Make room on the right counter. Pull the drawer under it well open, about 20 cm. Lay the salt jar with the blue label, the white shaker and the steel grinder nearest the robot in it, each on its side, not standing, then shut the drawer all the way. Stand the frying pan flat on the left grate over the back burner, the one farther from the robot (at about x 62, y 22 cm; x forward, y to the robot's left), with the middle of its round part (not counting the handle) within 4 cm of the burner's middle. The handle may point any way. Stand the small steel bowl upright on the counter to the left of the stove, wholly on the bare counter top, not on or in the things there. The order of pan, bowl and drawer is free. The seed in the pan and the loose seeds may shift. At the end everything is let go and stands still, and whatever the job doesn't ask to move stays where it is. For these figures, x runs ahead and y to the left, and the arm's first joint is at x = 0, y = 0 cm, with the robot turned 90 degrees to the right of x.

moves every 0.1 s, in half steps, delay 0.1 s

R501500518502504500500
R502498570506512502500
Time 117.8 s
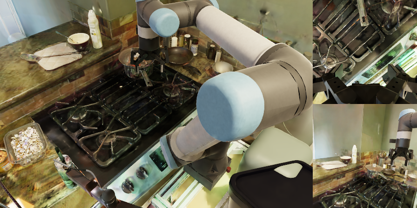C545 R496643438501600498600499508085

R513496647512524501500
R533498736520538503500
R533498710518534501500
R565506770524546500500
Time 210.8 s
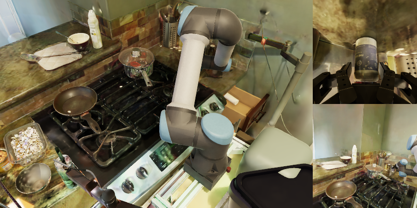C545 R564701591504557582400500505052

R497508508500500500478
R496506504
R496504502498500500485
R496504500498500500490
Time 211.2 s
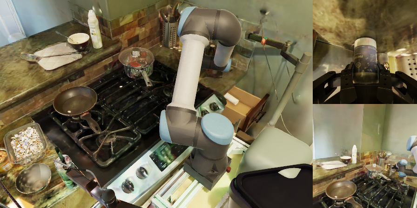C545 R564702593505557582400500505040

R496504500498500500490
R496504498498500500490
R496504498
R496504498
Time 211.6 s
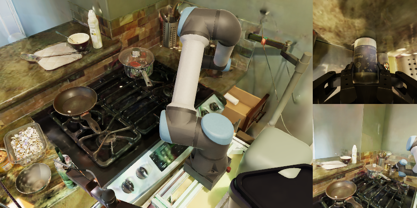C545 R564702593505557582400500506040

R496504498
R496504498
R496494492500504500490
R495482488500508500490
R497482486500508500490
R497476478500516500490
R496470472500524500490
R496472472500524500490
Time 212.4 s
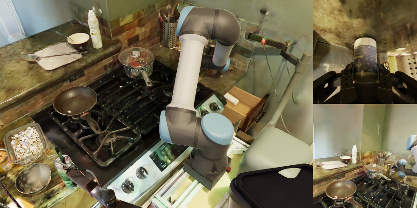C545 R563702592508558581400500510040

R496468468500528500490
R496468466502530500490
R496470470502528500490
R496468466502530500490
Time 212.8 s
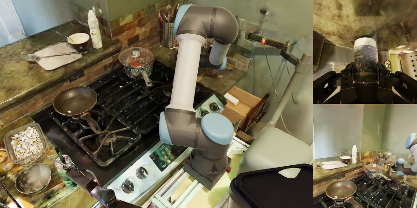C545 R563699589517558580402500521040

R496466464502532500490
R496470468502528500490
R496468466502530500490
R496468464502532500490
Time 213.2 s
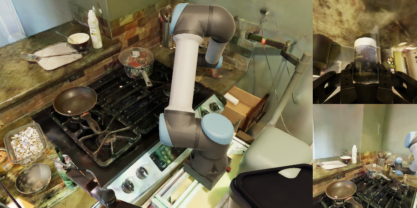C545 R563697585527558577406500533040

R496470468500528500490
R496476476500520500490
R497480484500512500490
R497484490502506500490
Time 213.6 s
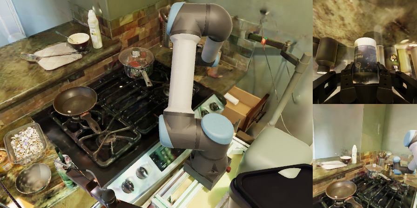C545 R562695581536558573410500544040

R500486494
R500488496
R500488496
R500490498
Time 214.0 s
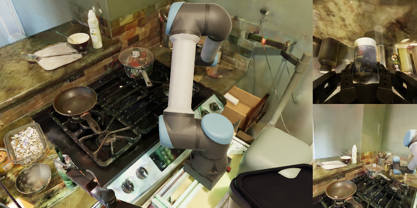C545 R562694581537558573411500545040

R500492498
R500496500
hold
hold
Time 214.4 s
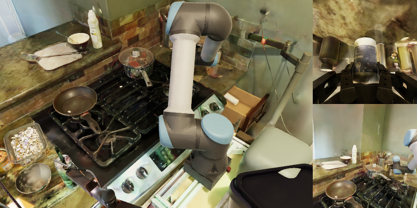C545 R562693580537557573411500545040

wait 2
R508502496498502502490
R531500484497510508490
R566500466495520518490
R606498439494534528490
R647498411493550541490
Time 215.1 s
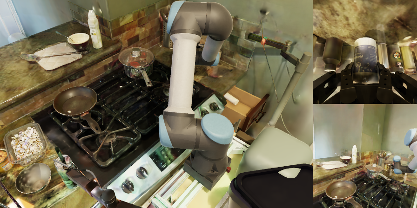C545 R565692579538559571413497548040

R677498377491564551490
R696500341492578559490
R656502368493564547490
R658504342493574551490
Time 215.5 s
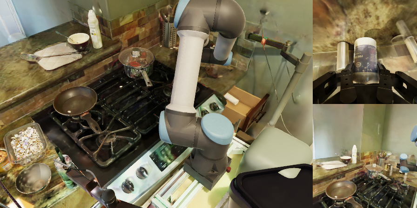C545 R582692568541567562425486565040

R655508314495582554490
R656512278496596560490
R621512316497580548490
R609514297497586550490
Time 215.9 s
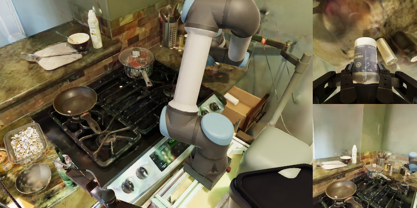C545 R603693545542579544459473587040

R593518286497592550490
R581522266497600552490
R565524259497604552490
R544526269497600548490
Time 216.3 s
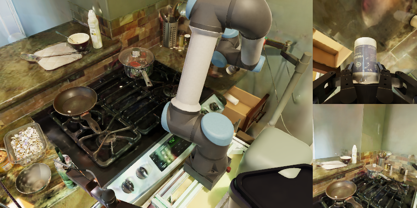C545 R616694520538588528500470595040

R525526294497592542490
R511522329496576534490
R502518376498558526490
R499512420499538516490
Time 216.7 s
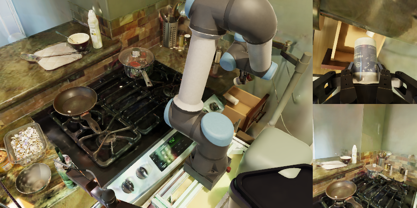C545 R620697495530595514541474587040

R499508452499522510490
R498506474500512506490
R499504486500506504490
R499502492
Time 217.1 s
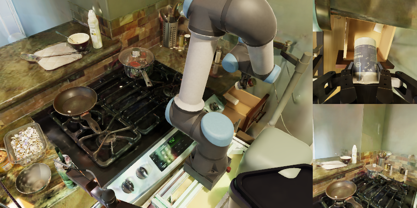C545 R620698488526596510552477582040

R500502496
hold
hold
hold
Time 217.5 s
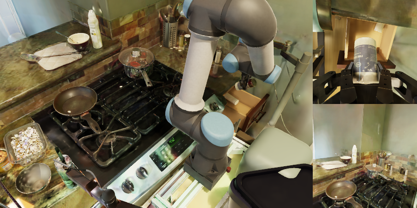C545 R620698487525596510554477581040

hold
R504512508502500502490
R511542523506502508490
R525588547515506515490
R534636568524510525490
R541678580532514532490
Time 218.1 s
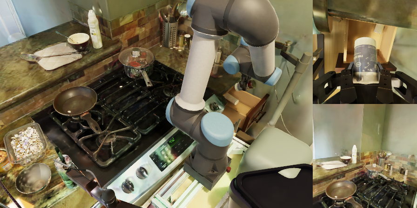C545 R620701488523597511555477581040

R541704582538518538490
R537708574539518540490
R528692558536516536490
R517652541528514528490
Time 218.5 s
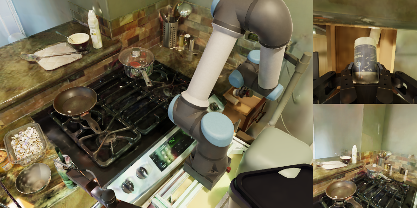C545 R625725498509596525564475573040

R510602525519508519490
R505562514511506509490
R503532508506502506490
R502516506
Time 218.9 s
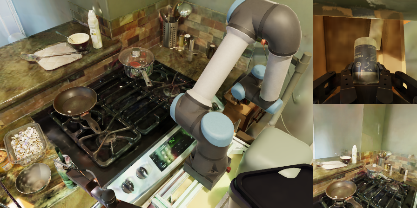C545 R627739502502594533569475567040

R502510504
R502506504
R502504502
hold
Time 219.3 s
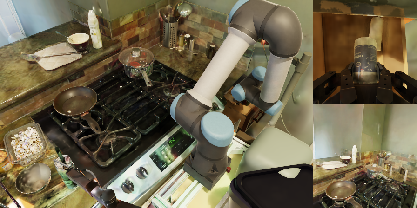C545 R627741502501594535570475567040

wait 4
R492508504500498506490
R482516507501496514490
R482516507501496514490
R477522509501496520490
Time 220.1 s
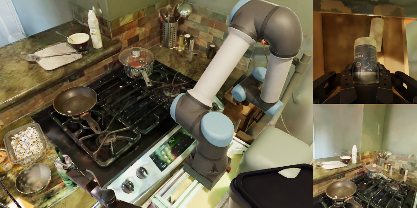C545 R627741503500594535570475567040

R473524512501496522490
R477522509501496518490
R475524512501496522490
R473526512502494524490
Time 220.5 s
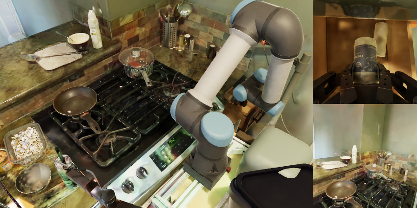C545 R624744504491593536570481568040

R477522509501496520490
R475524512501494522490
R473526512502494524490
R477522509501496520490
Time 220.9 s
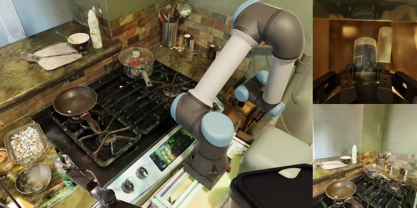C545 R621747505482592536570487570040

R475524512501496522490
R473526512502494524490
R477522509501496520490
R475524512501494522490
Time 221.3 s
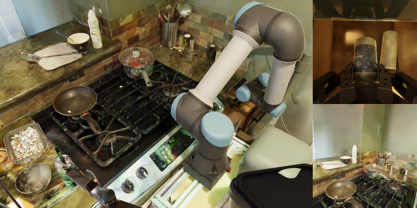C545 R618749507474590536570492571040

R473526512501494522490
R477522509501496520490
R475524512501496522490
R473526512500494524490
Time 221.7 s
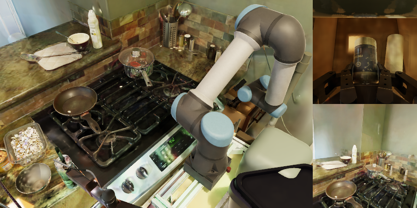C545 R615753508464586536568498573040

R477522509499496520490
R480524507501496516490
R484526505501498512490
R490522503501498508516
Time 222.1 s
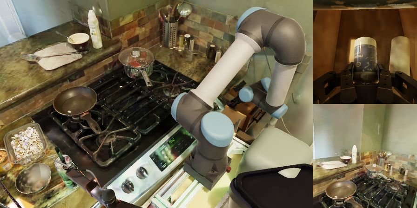C545 R613755509457583535567503574040

R494516502500498504516
R496510500500500502516
R498504500500500502516
R498502500500500500513
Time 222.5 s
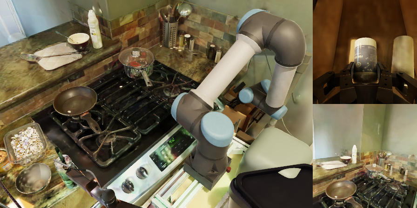C545 R612758510455582535566505575049

hold
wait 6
R504490496500502496500
R508480494499502492500
R510478493499502490500
